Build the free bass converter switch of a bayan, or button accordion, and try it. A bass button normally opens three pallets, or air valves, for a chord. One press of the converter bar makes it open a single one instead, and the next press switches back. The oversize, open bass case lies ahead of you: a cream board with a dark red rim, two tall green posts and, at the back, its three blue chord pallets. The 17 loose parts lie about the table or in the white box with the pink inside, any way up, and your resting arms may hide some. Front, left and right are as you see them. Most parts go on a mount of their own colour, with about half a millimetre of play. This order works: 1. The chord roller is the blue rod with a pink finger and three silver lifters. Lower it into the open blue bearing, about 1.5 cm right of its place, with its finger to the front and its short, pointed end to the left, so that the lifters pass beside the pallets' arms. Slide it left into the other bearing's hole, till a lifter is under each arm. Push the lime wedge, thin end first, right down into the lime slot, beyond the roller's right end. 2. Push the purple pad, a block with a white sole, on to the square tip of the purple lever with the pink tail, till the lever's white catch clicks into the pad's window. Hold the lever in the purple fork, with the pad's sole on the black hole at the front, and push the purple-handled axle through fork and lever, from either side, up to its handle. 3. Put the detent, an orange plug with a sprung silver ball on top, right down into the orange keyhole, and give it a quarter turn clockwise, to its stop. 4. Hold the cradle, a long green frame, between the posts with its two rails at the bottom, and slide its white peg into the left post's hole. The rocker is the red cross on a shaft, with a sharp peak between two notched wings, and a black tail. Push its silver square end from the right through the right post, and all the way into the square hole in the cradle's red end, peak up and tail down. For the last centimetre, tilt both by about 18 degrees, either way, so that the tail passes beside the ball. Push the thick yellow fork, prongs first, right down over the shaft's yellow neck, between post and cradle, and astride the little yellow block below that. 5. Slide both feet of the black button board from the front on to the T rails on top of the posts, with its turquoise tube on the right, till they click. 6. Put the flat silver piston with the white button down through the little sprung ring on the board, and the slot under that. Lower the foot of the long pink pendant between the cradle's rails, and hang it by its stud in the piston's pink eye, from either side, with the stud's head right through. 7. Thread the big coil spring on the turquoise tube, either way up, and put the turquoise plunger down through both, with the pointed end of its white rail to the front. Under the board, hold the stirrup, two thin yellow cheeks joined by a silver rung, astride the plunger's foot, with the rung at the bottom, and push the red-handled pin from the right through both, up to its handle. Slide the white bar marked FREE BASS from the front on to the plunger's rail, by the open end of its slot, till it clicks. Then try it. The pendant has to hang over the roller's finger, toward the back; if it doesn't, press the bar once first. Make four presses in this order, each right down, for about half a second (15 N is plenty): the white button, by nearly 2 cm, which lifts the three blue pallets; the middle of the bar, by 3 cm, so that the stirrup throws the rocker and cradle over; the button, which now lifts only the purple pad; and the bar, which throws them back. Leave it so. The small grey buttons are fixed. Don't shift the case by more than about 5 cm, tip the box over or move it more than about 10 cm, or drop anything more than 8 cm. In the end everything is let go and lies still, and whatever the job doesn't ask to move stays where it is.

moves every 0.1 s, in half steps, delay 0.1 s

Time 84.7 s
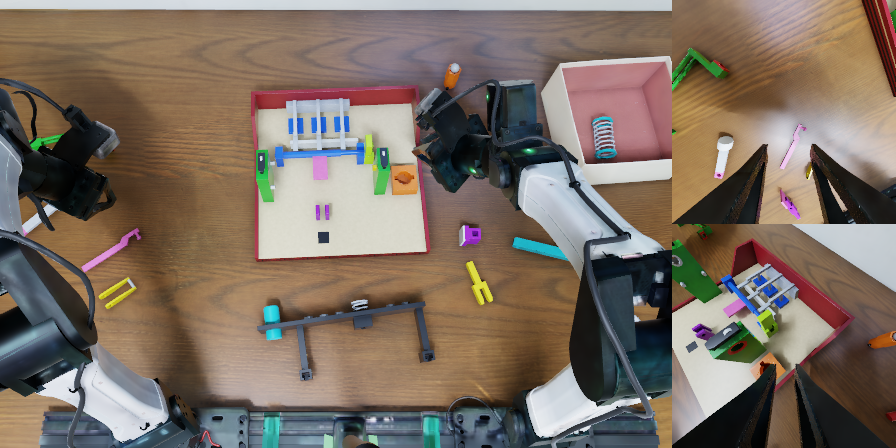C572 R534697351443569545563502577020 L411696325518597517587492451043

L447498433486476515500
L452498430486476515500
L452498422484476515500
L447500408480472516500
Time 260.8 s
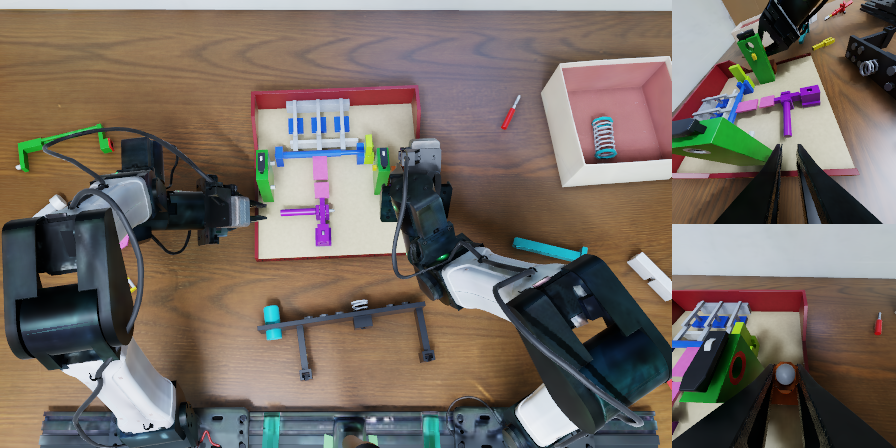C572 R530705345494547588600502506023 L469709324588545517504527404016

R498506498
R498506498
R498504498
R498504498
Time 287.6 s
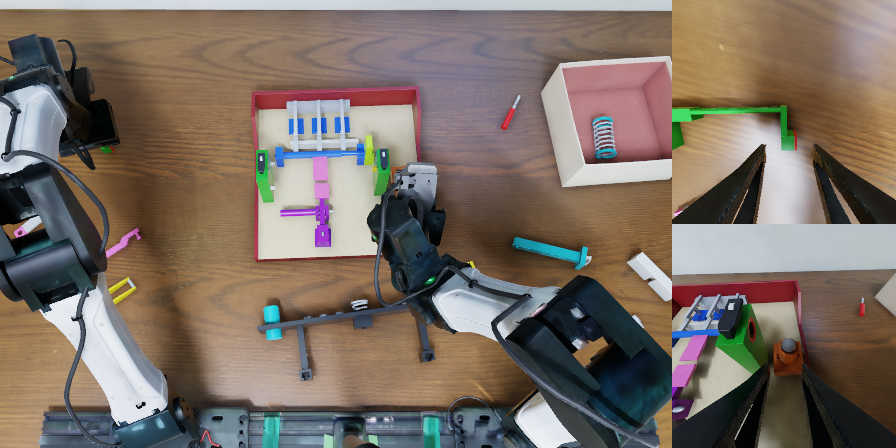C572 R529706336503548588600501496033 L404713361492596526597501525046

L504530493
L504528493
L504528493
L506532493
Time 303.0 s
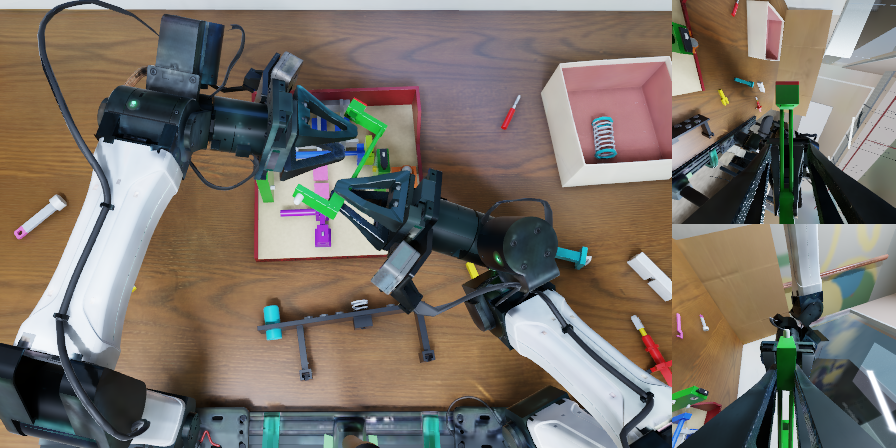C572 R500634308405476521528406520016 L502636321595532499532407518037

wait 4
L513504497
L522508495502498498500
L523510491
L518510494494496501500
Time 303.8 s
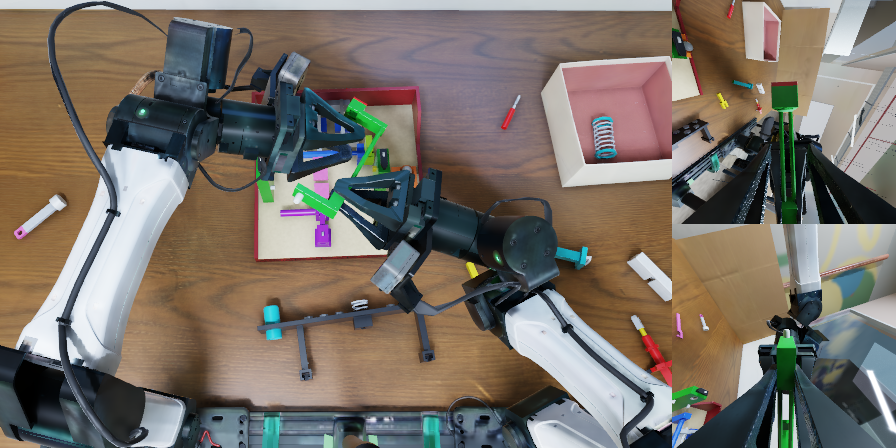C572 R500634308405476521528406520016 L505637321595531500531406514037

L515510499492496500500
L516510502494496501500
L510508500493496503500
L510506500495498503500
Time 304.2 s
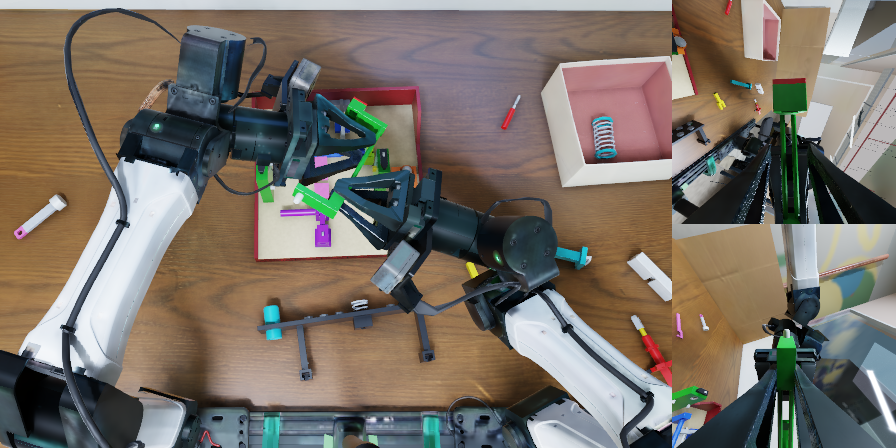C572 R500634308405476521528406520016 L508638320595531500531406516037

L510506502
L512506503
L507506504
L503506503
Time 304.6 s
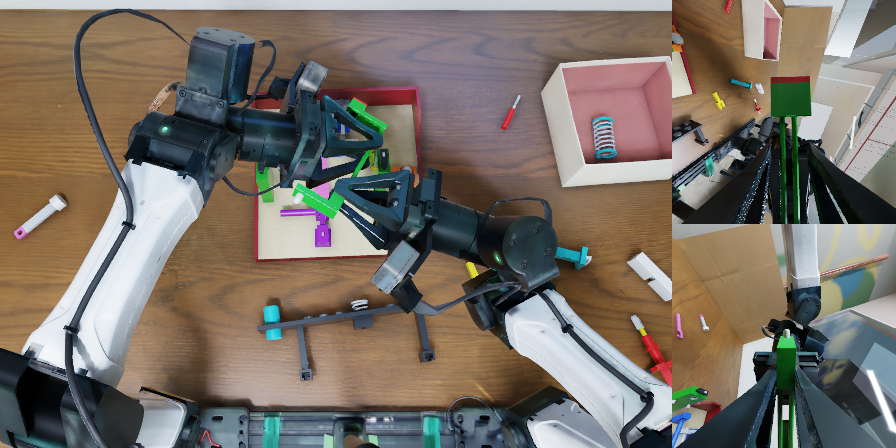C572 R500634308405476521528406520016 L510638320595532500531406516037

L501504504
L501504504
L501504504
L502502502
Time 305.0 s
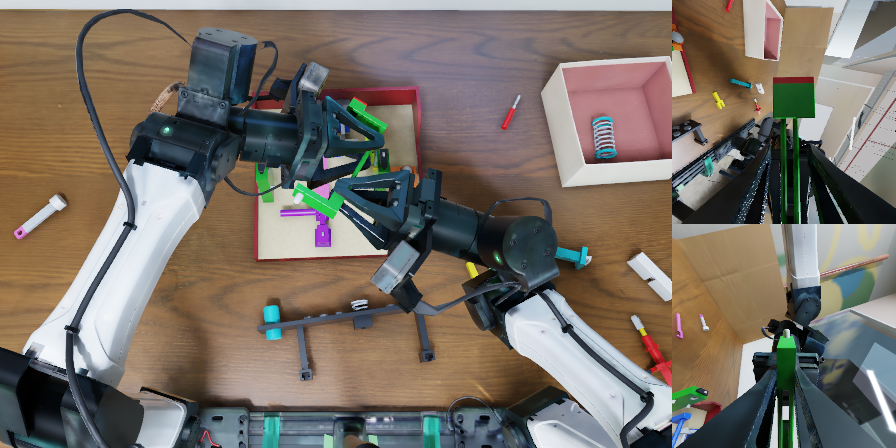C572 R500634308405476521528406520016 L510639320595532501531407517037

L500504502
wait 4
L500502502498500500462
L500502502500500500462
L500502502498498500485
L500502502498498500485
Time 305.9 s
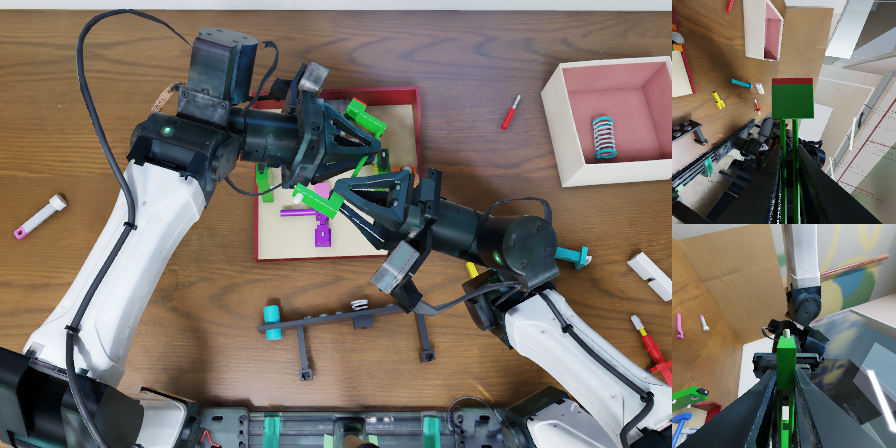C572 R500635308405476521528406520016 L510639320595532501531407517016

L500502502498498500485
hold
hold
hold
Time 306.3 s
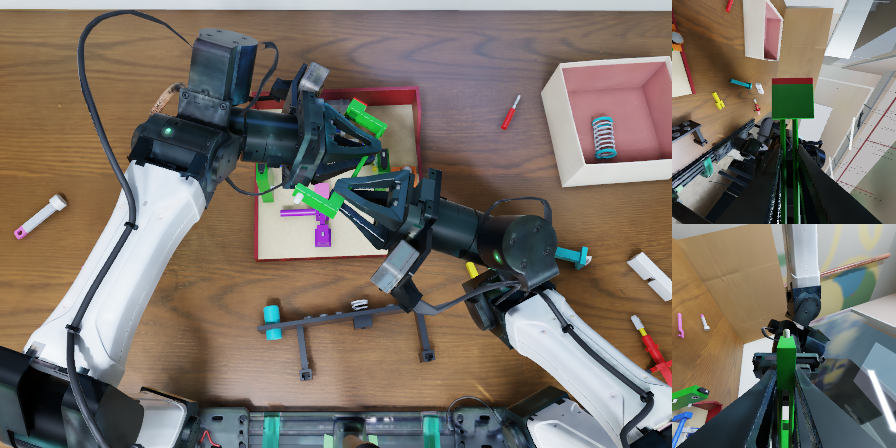C572 R500635308405476521528406520016 L510639320595532501531407517016

hold
R502498502500502502515
R503498503500502502515
R519504498500502502512
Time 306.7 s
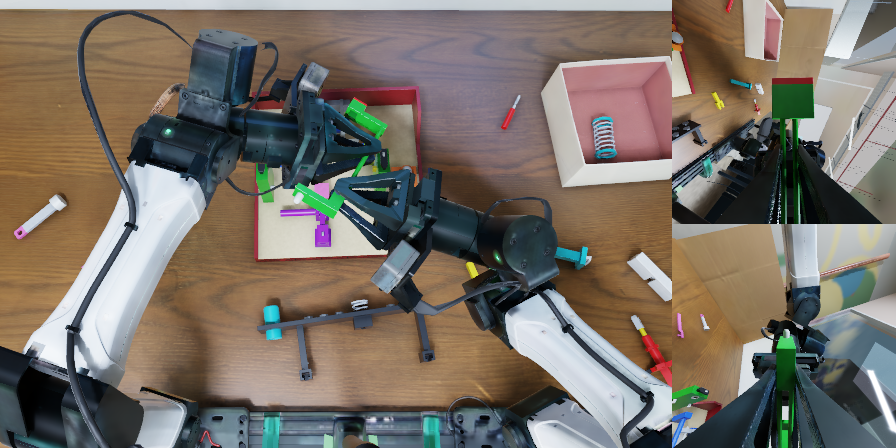C572 R500634308405476521528406520023 L510639320595532501531407518016

R536512496 L500496498
R560526487 L500494498
R582534479494500499500 L500496498
R584534498479510495500 L498496498
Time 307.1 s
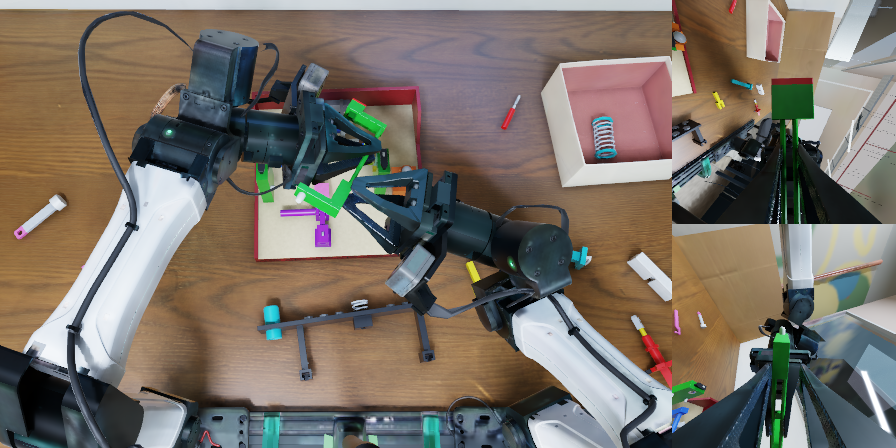C572 R506634307406474521530406515030 L510639321595532502531407520015

R573538520461520493500 L498496498
R575546531450528493500 L498496498
R584546535450536495500 L500496498
R602554531445546498500 L500496498
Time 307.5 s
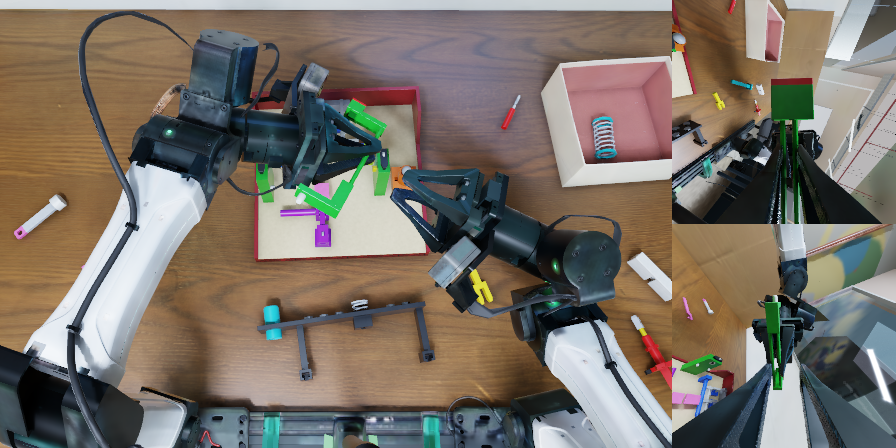C572 R520637311409483538529408528030 L510639320595532502531407518015

R615558527443554500500 L500496498
R619562528444560504500 L500496498
R616564532446562504500 L500496498
R615570536444564504500 L500496498
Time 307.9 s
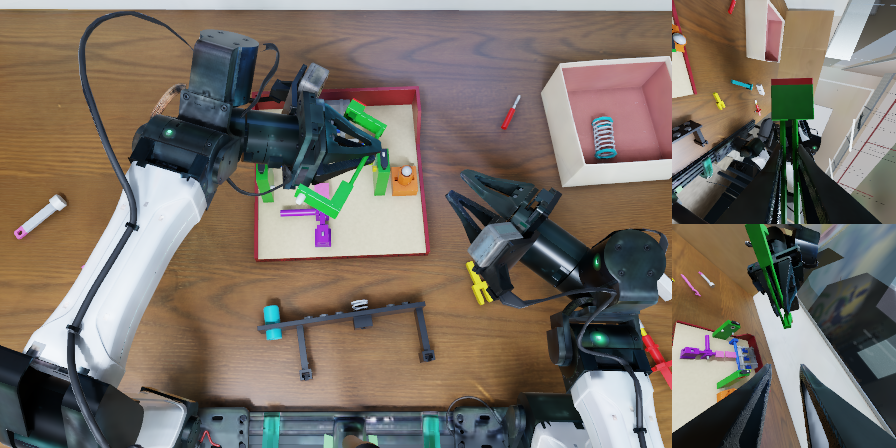C572 R538648316424503565539422548030 L510640320595532501531407518015

R617568536444566504500 L500496498
R618570530447566500500 L500496498
R620576524445566500500 L500496498
R622584515441566499500
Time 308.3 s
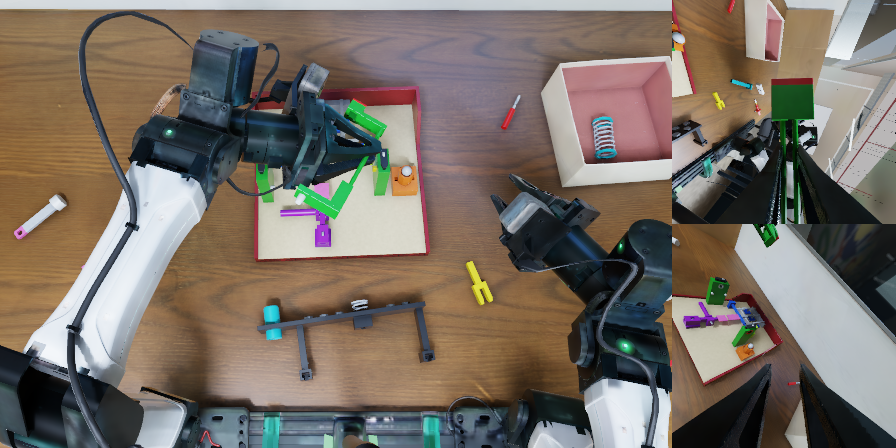C572 R556661320450528582557439555030 L510639320595532501531407518015

R623592507437566498500
R622592494438564494500
R620592484436564492500
R619588471435562488500
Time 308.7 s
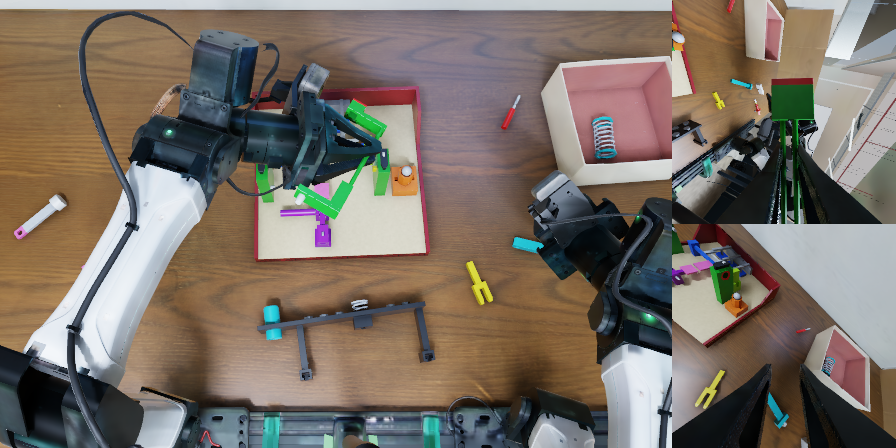C572 R574677320478560577574459553030 L510639320595532501531407518015

R619588461434560485500
R616584446430556482500
R613578433429554480500
R608568421427550478500
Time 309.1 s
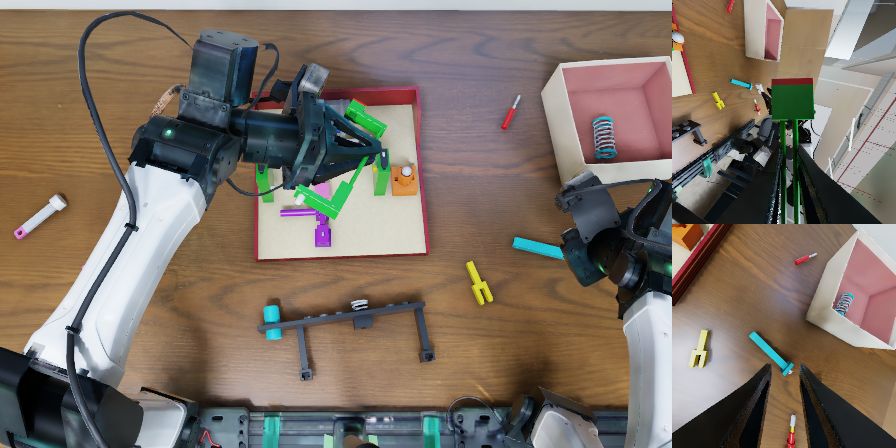C572 R591691313502586551586472544030 L510639320595532501531407518015

R603560412425548477500
R599548403422542474500
R597536396420538474500
R590526397422530473500
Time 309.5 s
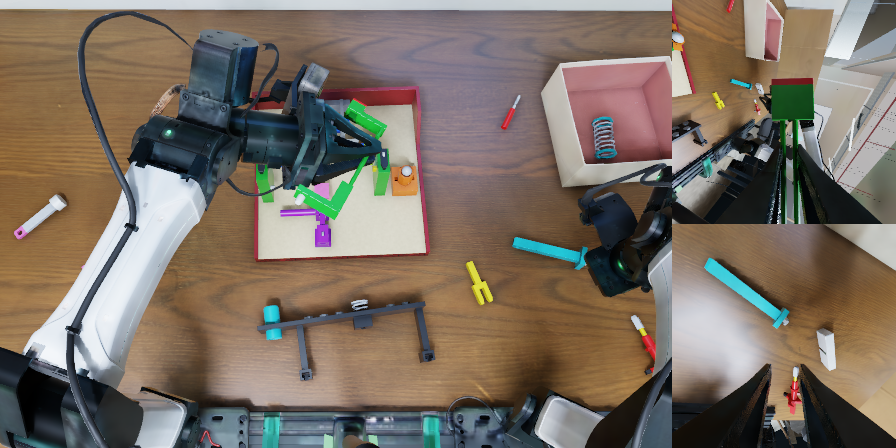C572 R606701300517598508592481535030 L510639320595532501531407518015

R586522398426524473500
R567538419449516481500
R553554436470510485500
R528542455483504492500
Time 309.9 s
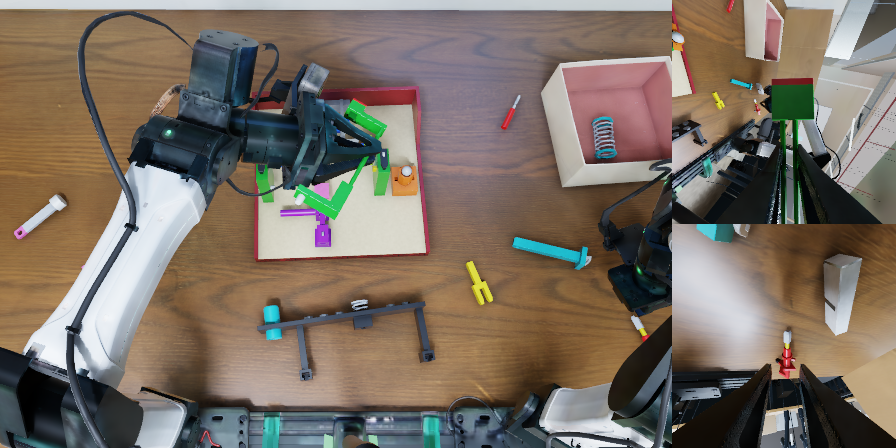C572 R618706288527593475593480530030 L510639320595532501531407518015

R502532453481500502500
R492520463485498505500
R490520469487500505500
R490520469488500508500
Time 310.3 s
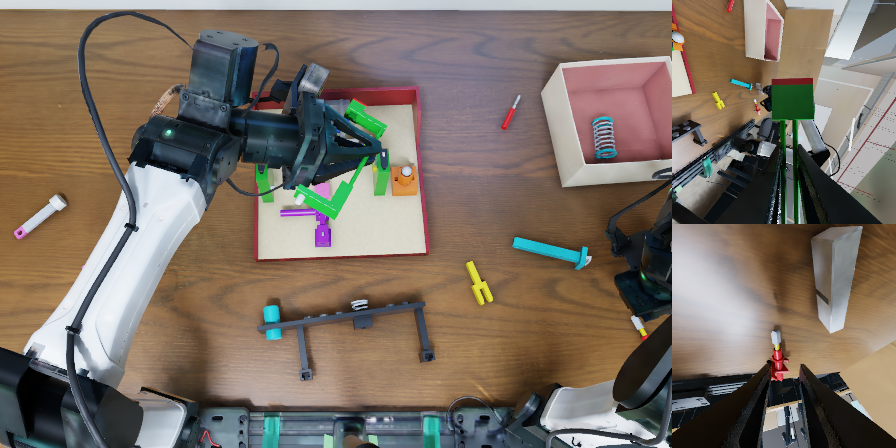C572 R621708286531591473593477529030 L510639320595532501531407518015

R490520471488500508500
R491516477490500506500
R493510486493500503500
R496504491
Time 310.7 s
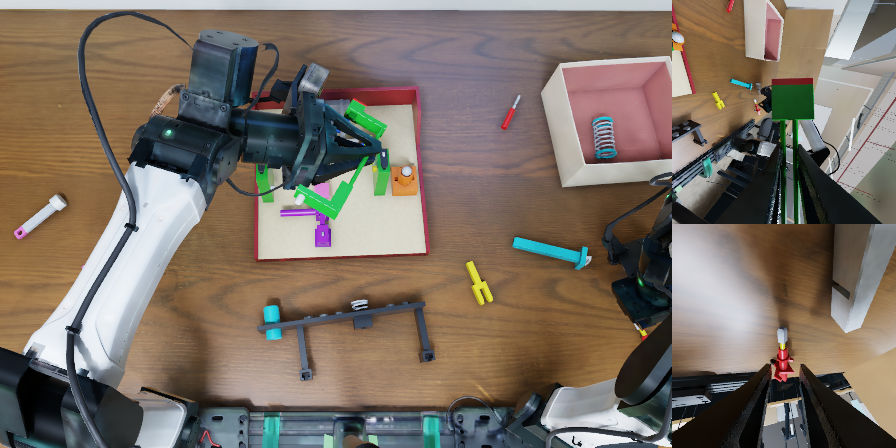C572 R621710283529591469593481530030 L510639320595532501531407518015

R499502496
hold
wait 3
R504514493
R507526487
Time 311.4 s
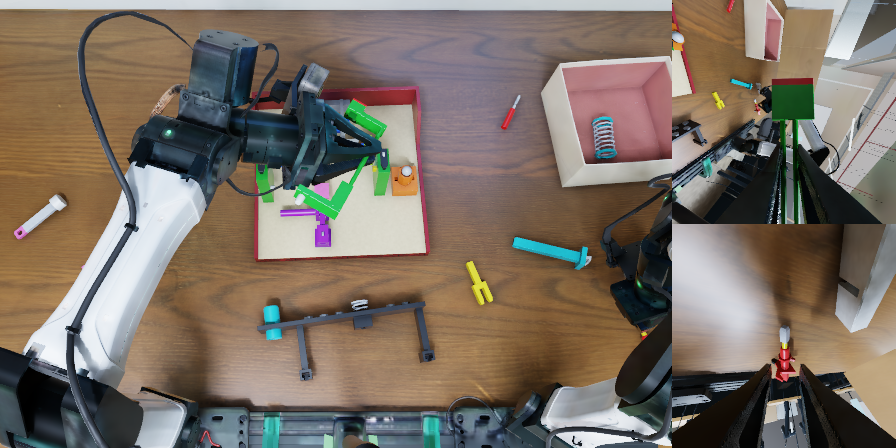C572 R620711283529590468593481530030 L510639320595532501531407518015

R508530483498498502500
R507526485
R507520489
R506518491
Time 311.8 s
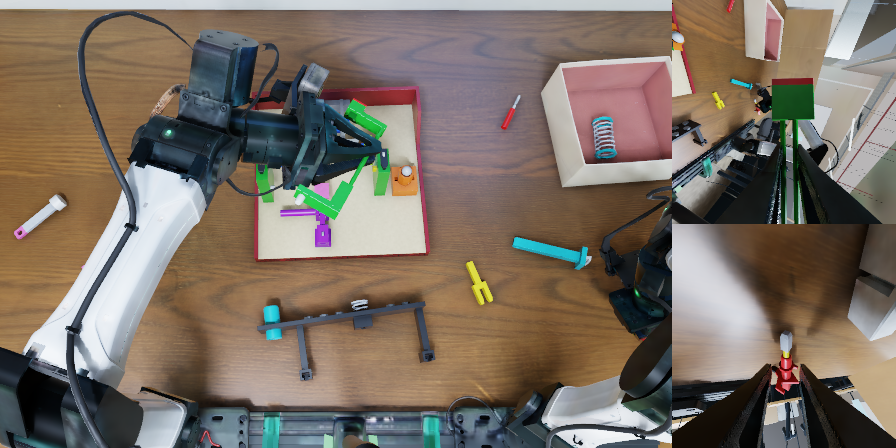C572 R622715280528590468594481530030 L510639320595532501531407518015

R506512493
R505512495
R505514495
R506516493
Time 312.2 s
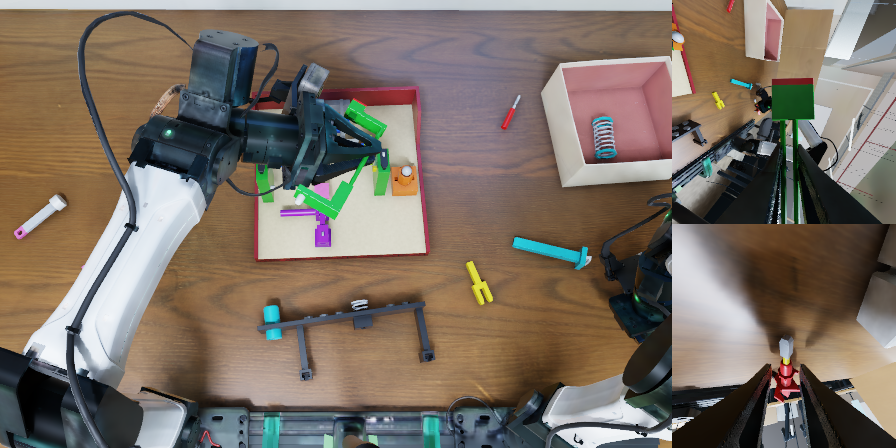C572 R623718279528590468593481530030 L510639320595532501531407518015

R504512493
R503506497
hold
hold
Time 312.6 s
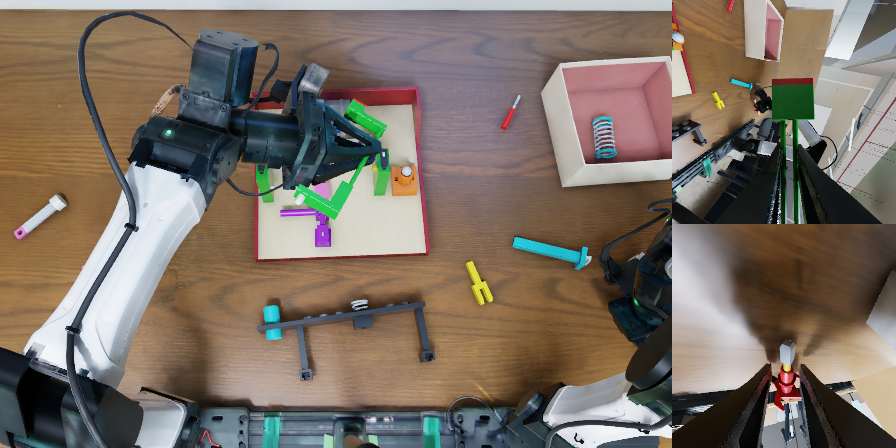C572 R623719278528590467593482531030 L510639320595532501531407518015

hold
R502500500500500500471
R500500500498500500471
R500500502500500500489
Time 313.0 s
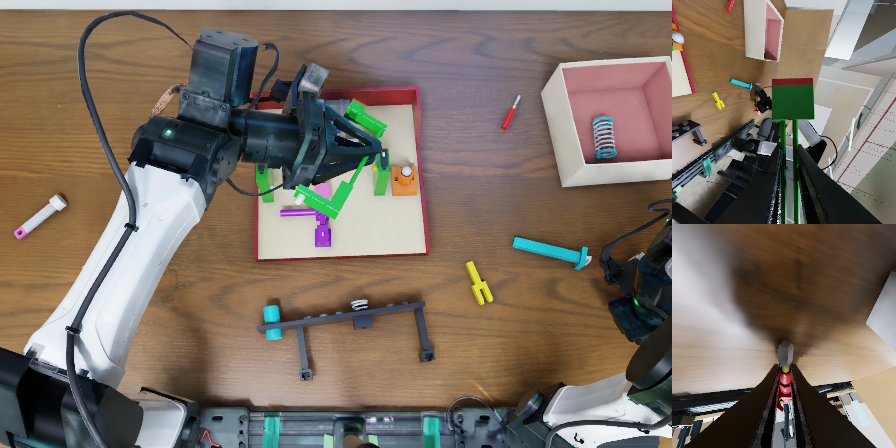C572 R623720278528590467593482531012 L510639320595532501531407518015

R500500502500500500489
R500500502500500500489
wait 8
R500476502
R500454502
R497434512506502499490
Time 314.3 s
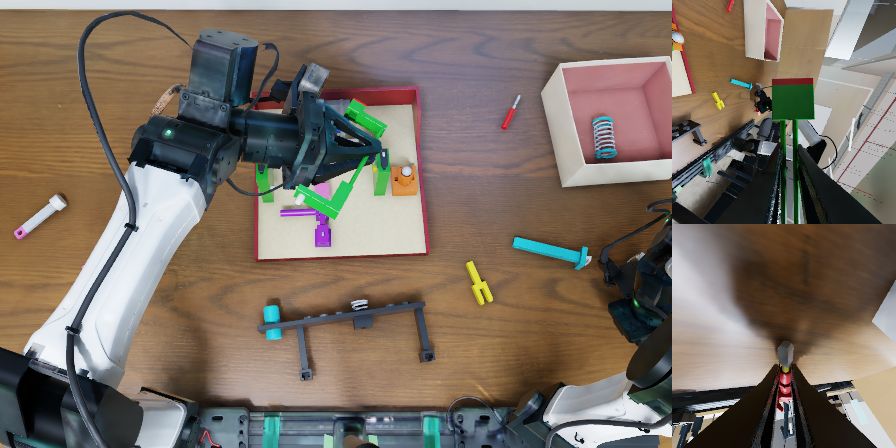C572 R622719277527590464594485531013 L510639320595532501531407518015

R502420527516506493490
R495426532523512491490
R484440533525518491490
R469446530526524493490
